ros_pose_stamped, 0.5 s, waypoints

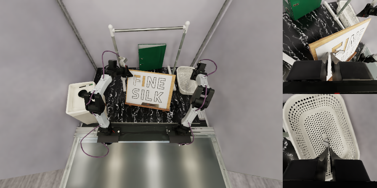R 483 -498 145, 64 -29 -71, -38 -92 3, 2. L 444 106 253, 48 -77 -43, -59 -64 48, 4. Camera -175 0 959, 51 2 -86, 0 -100 -2
right_pose: {position: {x: 0.4834, y: -0.4977, z: 0.1454}, orientation: {x: 0.908, y: -0.174, z: 0.370, w: 0.088}}
right_gripper: {position: 0.0016}
left_pose: {position: {x: 0.4442, y: 0.1061, z: 0.2532}, orientation: {x: 0.824, y: -0.187, z: 0.378, w: 0.379}}
left_gripper: {position: 0.0038}

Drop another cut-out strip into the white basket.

right_pose: {position: {x: 0.4848, y: -0.4887, z: 0.1361}, orientation: {x: 0.914, y: -0.156, z: 0.368, w: 0.064}}
right_gripper: {position: 0.0000}
left_pose: {position: {x: 0.4440, y: 0.1118, z: 0.2502}, orientation: {x: 0.831, y: -0.181, z: 0.380, w: 0.364}}
left_gripper: {position: 0.0044}
